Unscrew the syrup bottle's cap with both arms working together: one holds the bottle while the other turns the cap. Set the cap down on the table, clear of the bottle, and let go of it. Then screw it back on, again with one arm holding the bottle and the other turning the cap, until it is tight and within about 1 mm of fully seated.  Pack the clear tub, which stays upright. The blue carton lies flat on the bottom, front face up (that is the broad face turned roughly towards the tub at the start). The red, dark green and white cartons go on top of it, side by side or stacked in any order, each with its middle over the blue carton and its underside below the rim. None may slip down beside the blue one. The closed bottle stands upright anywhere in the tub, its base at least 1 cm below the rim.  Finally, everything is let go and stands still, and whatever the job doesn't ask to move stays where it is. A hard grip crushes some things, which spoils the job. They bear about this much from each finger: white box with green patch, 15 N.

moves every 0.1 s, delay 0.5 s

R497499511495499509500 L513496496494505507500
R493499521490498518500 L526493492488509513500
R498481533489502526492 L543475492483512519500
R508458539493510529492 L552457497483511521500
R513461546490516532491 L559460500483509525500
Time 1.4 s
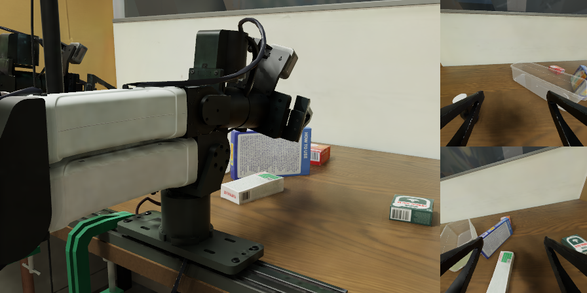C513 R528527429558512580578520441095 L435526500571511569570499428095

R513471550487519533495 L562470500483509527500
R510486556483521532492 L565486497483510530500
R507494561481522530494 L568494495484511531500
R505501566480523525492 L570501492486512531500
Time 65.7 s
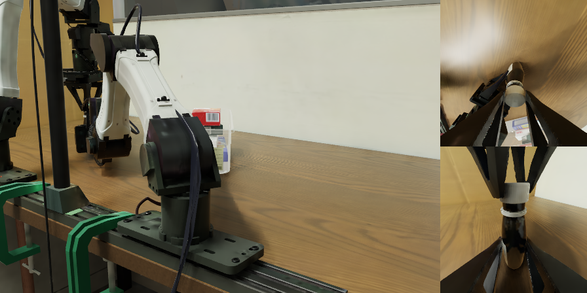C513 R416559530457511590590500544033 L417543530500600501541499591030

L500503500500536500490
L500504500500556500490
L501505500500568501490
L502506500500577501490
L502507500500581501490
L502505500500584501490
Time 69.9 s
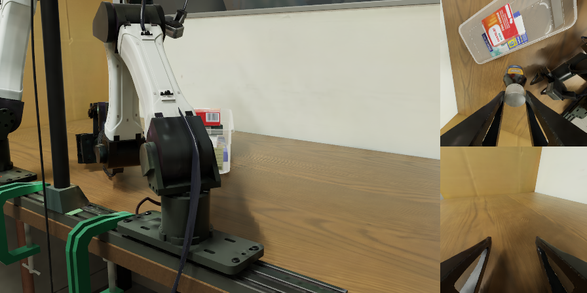C513 R426559506455513588589499546069 L463512511514598512458517411030

L523514474500521506490
L510519488498511507490
L502506496499504502490
L500495498
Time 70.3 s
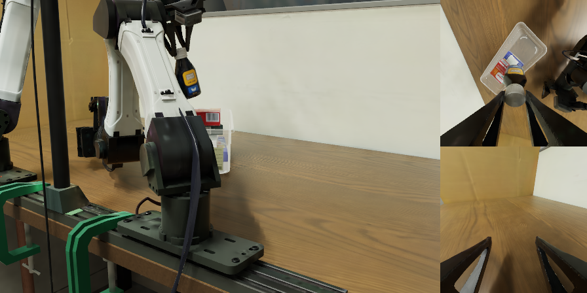C513 R427556507456511589590500544069 L482506492525596511424527441030

L498491498
L498491498
L498491498
L498491498
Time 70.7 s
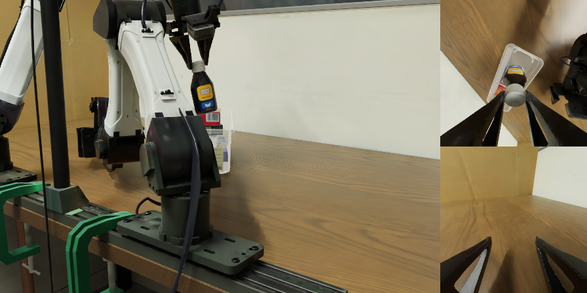C513 R427556507457512589590500544069 L490513484519598506410519460030

L498491498
L499491498
L499491498
L499491498
L500491498
L500492498
L500494499
L501496500
L501498500
hold
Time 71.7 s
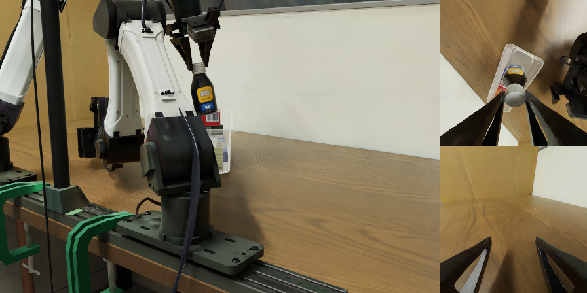C513 R427556507457512589590500544069 L490513483518598506410519461030

hold
L504513502499500504490
L507527503497500509490
L509549504496500515490
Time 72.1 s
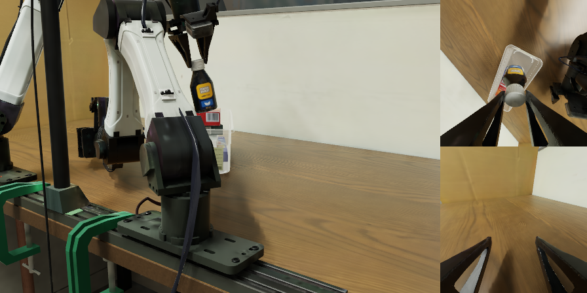C513 R427556507457512589590500544069 L490512483520598505410520461030

L510571504494501520490
L502580502494501521490
L494576499495500518490
L492568498497501513490
L493564499497501510490
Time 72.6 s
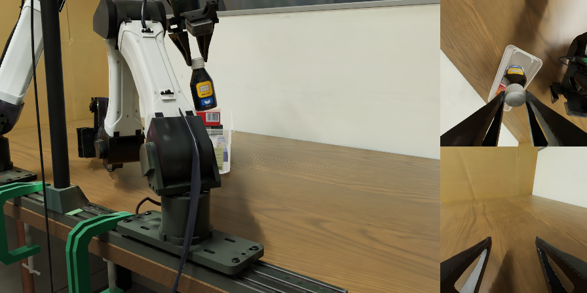C513 R427556507457512589590500544069 L490512483518598505410519461030

L497549501499500506490
L500536502499500504490
L499526501499500504490
L497523500499500505490
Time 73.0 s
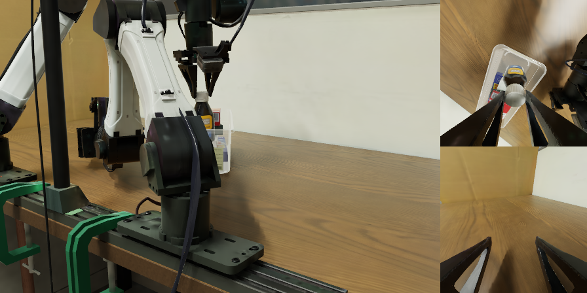C513 R427556507457512589590500544069 L492531484504600500408504461030

L494523499499501507490
L494523499499501507490
L494523499499500506490
L494523500499500506490
